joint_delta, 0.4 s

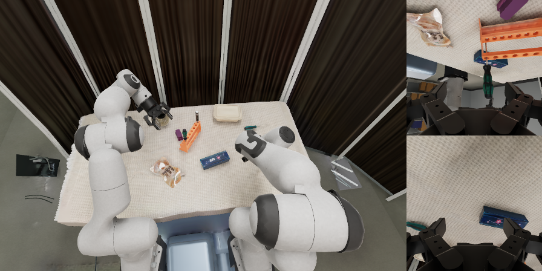R joints -9 -27 0 -169 35 155 63, 370 -291 180, 30 20 -93, -55 83 0, 85. L joints 1 42 3 -77 -36 76 -83, 573 130 206, -56 -59 -59, 73 -68 -1, 85. Camera -172 -26 1158, 57 -3 -82, -7 -100 -1

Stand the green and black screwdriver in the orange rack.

R500500500500500500500501 L490470508456525528521501
